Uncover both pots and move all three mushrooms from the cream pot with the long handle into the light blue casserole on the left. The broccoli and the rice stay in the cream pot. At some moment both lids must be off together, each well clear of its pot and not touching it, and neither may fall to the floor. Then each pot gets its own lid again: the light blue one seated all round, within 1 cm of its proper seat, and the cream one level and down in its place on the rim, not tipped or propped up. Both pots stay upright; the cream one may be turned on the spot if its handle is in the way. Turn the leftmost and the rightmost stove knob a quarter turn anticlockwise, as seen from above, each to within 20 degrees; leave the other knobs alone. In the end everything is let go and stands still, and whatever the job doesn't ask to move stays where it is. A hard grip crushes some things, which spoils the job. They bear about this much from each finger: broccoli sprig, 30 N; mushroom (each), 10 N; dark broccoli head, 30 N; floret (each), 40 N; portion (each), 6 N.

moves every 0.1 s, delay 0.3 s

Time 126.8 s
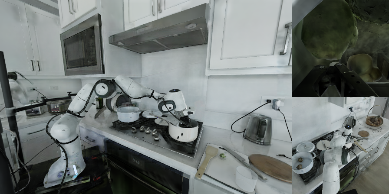C510 R580600433535593511469501595051e439517426

hold
hold
R500499498
R501499496
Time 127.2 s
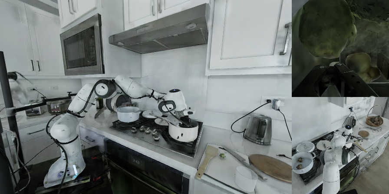C510 R580600433535593512468500595051e439517426

R501499496
R501499497
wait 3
R499500500
R498500499
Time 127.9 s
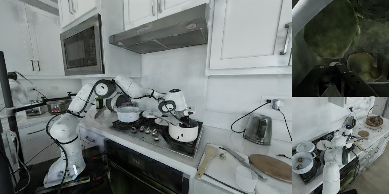C510 R580600432535593512468500595051e439517425

R497500499
R497500498499500500500
R497500497497500499500
R497500495496500499500
R497501495496500499500
R496501495496500499500
R495502495496500500500
R495502495496500500500
R495501496496500500500
R495501496497500500500
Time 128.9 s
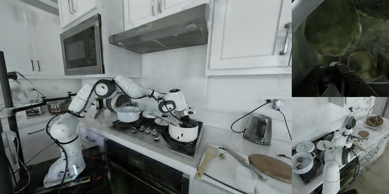C510 R581600432537592511468501595051e439517426

R495501496
R495500497
R496499498
R496498499
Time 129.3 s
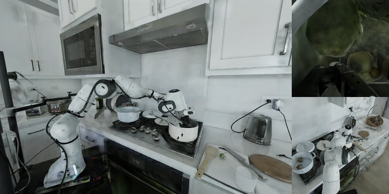C510 R580600432537592510467503594051e439517426

R498498499
hold
hold
hold
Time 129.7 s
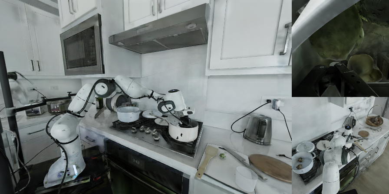C510 R579600431537593509467504594051e439516426

hold
hold
R501500500496500501500
R501499499493500501500
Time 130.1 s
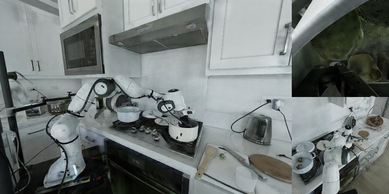C510 R579600431537593509468504595051e438516426

R501499498490500502500
R502499499489500502500
R502499499488500503500
R504499498488500503500
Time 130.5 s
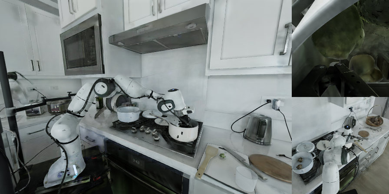C510 R579599430537593503468509594051e438516427

R505497499488499502500
R505496500488499502500
R504494502488499501500
R503492503488499501500
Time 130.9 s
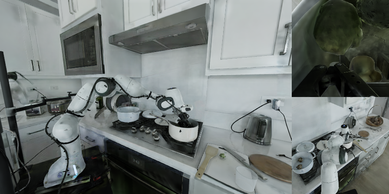C510 R578598429535593493467520592051e437516430

R505492506489498501500
R506492507489498501500
R510495508491499501500
R513499508492500501500
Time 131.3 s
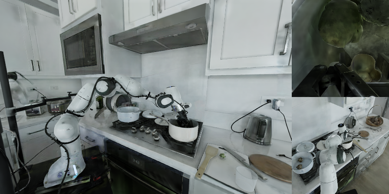C510 R577595430535592483466530589051e436516433

R516502508493500501500
R517503508493500501500
R518503509493499501500
R518502510493499501500
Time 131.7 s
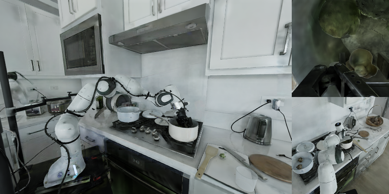C510 R578593431535591477465536587051e436517436

R515502508495500501500
R512503506496500501500
R510503504497500501500
R508503503
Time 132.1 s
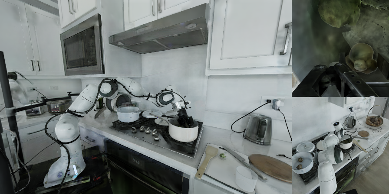C510 R581593433535590472465540585051e438520437

R507503503
R506503504
R506502504
R505500503
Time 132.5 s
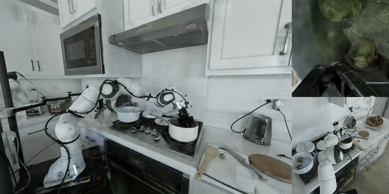C510 R581593433535589471465541584051e440522438

R504499502
R502498500
hold
hold
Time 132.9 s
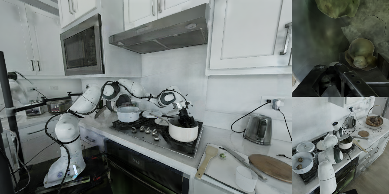C510 R583594434534589470464542583051e441524439

hold
hold
R498501501
R498501501
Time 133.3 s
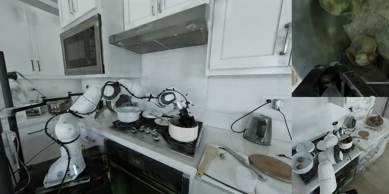C510 R583594434534589469464543583051e441525439

R498501501
R498501501
R498501501
R498501501
R498501501
R498501501
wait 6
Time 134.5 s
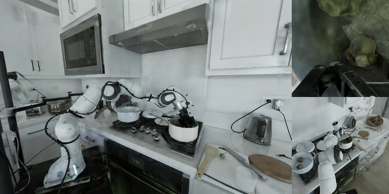C510 R583594434534589470464542583051e441525439

hold
hold
hold
hold
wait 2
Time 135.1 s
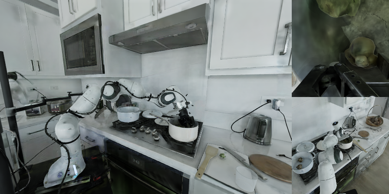C510 R583594434534589470464542584051e441524438

R502500502503499500500
R502501504506498501500
R502503504507498501500
R503503502507498501500
R504504501504499501500
R504506500
R505505499
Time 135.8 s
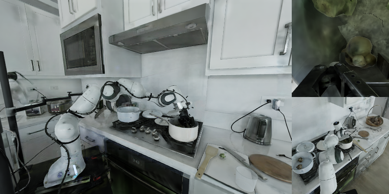C510 R583595435533591476463536586051e442524437

R506504499
R506503499
R506503499
R506503499
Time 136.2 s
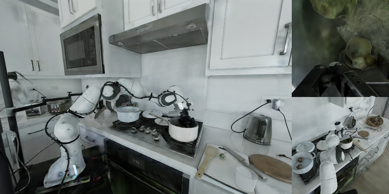C510 R583596435533592478463534586051e442524436

R506503499
R506503499
R506502500
R505502500
R504501500
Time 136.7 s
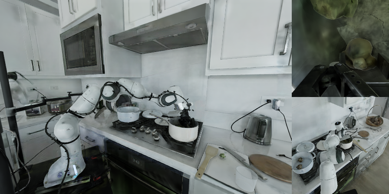C510 R583596434533592478462534586051e442525436

hold
hold
R499499499
R497499499
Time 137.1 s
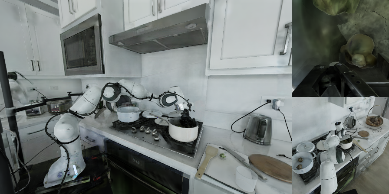C510 R584597435533592478462534586051e443526436

R497499499
R497499499
R497499499
R497499500
R498499500
R498499500
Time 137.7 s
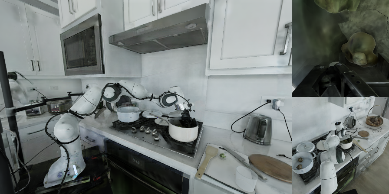C510 R585597435533592478462534586051e443526436

R498499500
R498499500
R498499500
R498499500
R498499500
R498499501
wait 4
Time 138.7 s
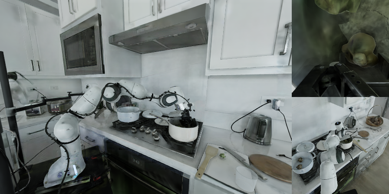C510 R585596434533592478462534586051e443526436

hold
hold
hold
hold
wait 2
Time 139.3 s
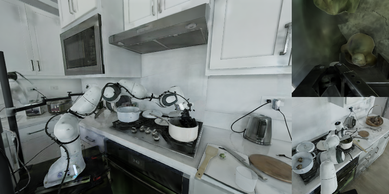C510 R584596435533592478462534586051e443526436

hold
R499500501500501498500
R498500501500502497500
R497499502500503495500
R496499503500505494500
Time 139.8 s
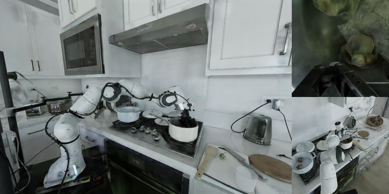C510 R584596435532592478462534586051e443525436

R497499502500504495500
R498499501500503496500
R500499499499502497500
R502498499
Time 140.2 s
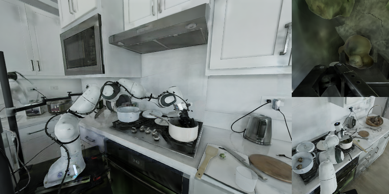C510 R583597436535591477466535587051e441524437

R503498499
R504498499
R503499499
R502500499
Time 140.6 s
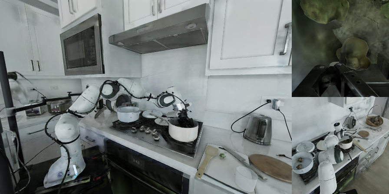C510 R582597436535591477467535588051e440522438

hold
hold
hold
hold
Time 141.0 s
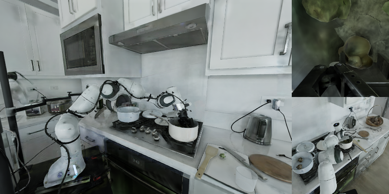C510 R583596435537590476468536588051e440522438

R500500501501499500495
R500500501501499500495
R500500501500499501495
hold
hold
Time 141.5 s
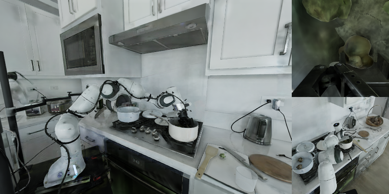C510 R583596435537590476468537588048e440522438

hold
hold
hold
hold
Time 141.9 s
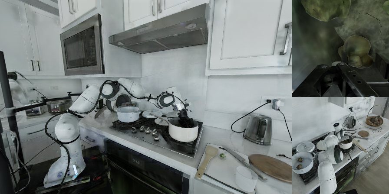C510 R583596436537590476468536588045e440522438

R500500499500500501505
R500499499500500500505
hold
hold
hold
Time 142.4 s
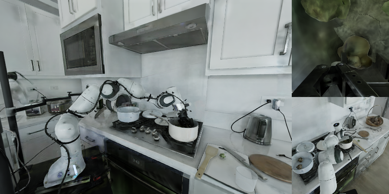C510 R582596435537590476468536587051e440522438

hold
R501501500500500500492
R501501500500500500492
R501501500500500500494
hold
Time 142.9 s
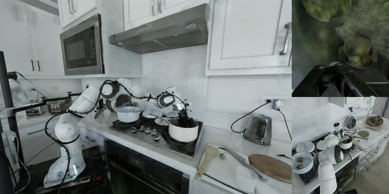C510 R582596435537590476468536587049e440522437

hold
hold
R501500500500500500505
R501500500500500500505
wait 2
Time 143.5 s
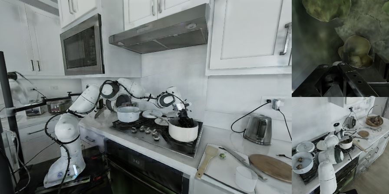C510 R582596435537590476468536587044e440522437

hold
hold
R500501500500500500494
R501501500500500500494
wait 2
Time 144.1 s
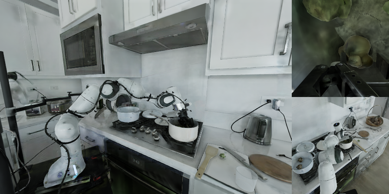C510 R582596435537590476467536587047e440522437

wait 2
R501501500500500500506
R500501500500500500506
R500500500500500500505
hold
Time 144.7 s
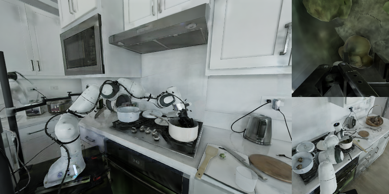C510 R583596435537590476467536587042e440522437

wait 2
R500500500500500500493
R500500500500500500493
R500500500500500500495
hold
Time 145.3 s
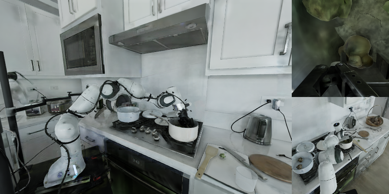C510 R583596435537590476467536587047e440522437

hold
hold
hold
R500500500500500500506
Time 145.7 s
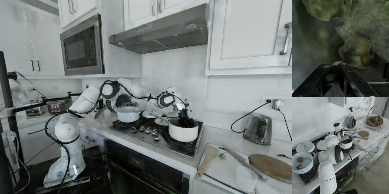C510 R583596435537590476467536587042e440522437

R500500500500500500506
R500500500500500500505
hold
hold
hold
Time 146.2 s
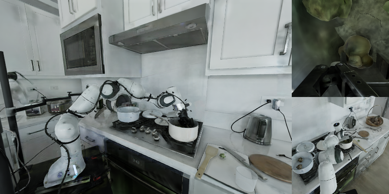C510 R583596435537590476467536587048e440522437

R500500500500500500493
R500500500500500500493
R500500500500500500495
hold
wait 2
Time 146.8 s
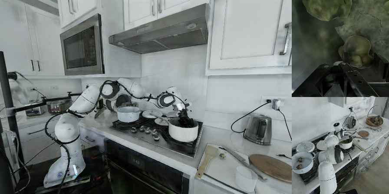C510 R583596435537590476467536587041e440522437

R500500500500500500506
R500500500500500500506
R500500500500500500505
hold
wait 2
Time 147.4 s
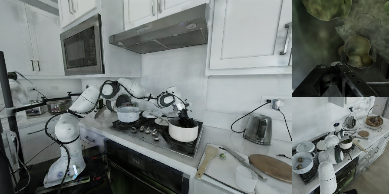C510 R583596435537590476467536587048e440522437

R500500500500500500493
R500500500500500500493
R500500500500500500495
hold
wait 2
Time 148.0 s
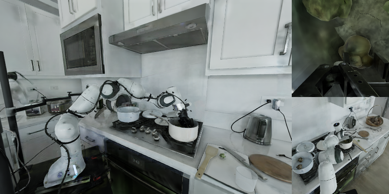C510 R583596435537590476467536587040e440522437

R500500500500500500506
R500500500500500500506
R500500500500500500505
hold
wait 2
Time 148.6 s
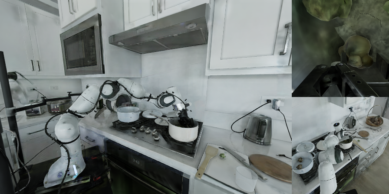C510 R583596435537590476467536587047e440522437

R500500500500500500493
R500500500500500500493
R500500500500500500495
hold
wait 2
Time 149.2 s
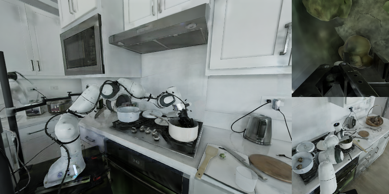C510 R583596435537590476467536587040e440522437

R500500500500501500506
R500500500500501500506
R500500500500500500505
hold
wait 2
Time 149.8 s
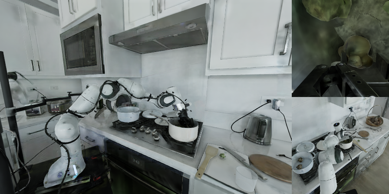C510 R583596435536590476467536587047e440522437

R500500500500500500493
R500500500500500500493
R500500500500500500495
hold
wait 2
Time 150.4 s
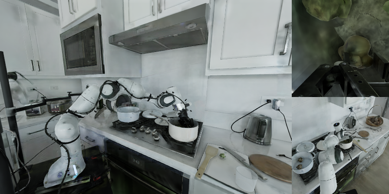C510 R583596435536590476467536587039e440522437

R500500500500500500506
R500500500500500500506
hold
hold
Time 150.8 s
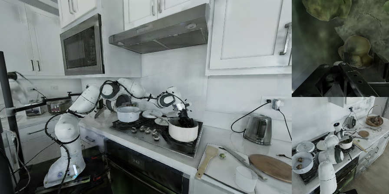C510 R583596435536590476467536587042e440522437

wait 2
R500500500500500500493
R500500500500500500493
R500500500500500500495
hold
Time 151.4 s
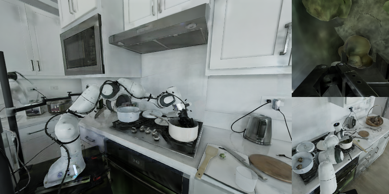C510 R583596435536590476467536587046e440522437

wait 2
R500500500500500500506
R500500500500500500506
R500500500500500500505
hold
